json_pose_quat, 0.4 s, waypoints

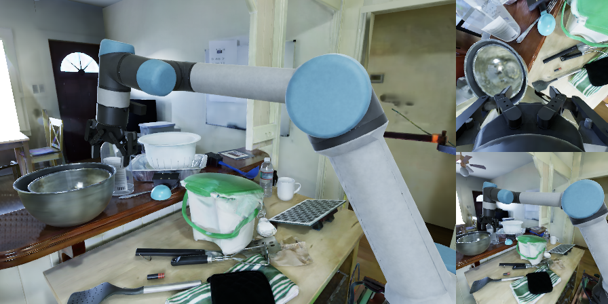R 693 326 195, 19 9 -98, -88 -42 -21, 85. Camera 1 613 405, 65 -72 -26, -74 -67 1
{"arm": {"position": [0.693, 0.326, 0.195], "rotation": [0.089, -0.841, 0.530, -0.059], "gripper": 0.085}}

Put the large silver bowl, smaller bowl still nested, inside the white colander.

{"arm": {"position": [0.696, 0.332, 0.188], "rotation": [0.086, -0.841, 0.530, -0.056]}}
